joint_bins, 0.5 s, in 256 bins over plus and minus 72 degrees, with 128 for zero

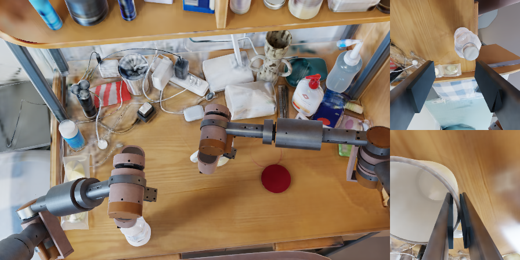R joints 155 -96 -2 70 67 -83 10, 428 -41 89, -1 0 -100, -92 39 1, 7. L joints -121 -97 159 -125 -39 143 2, 288 163 270, 3 13 -99, -99 16 -1, 47. Camera 37 39 1306, 36 -3 -93, -9 -100 0

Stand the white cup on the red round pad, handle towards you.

131 128 125 129 131 130 26 11 128 128 128 128 128 128 128 148
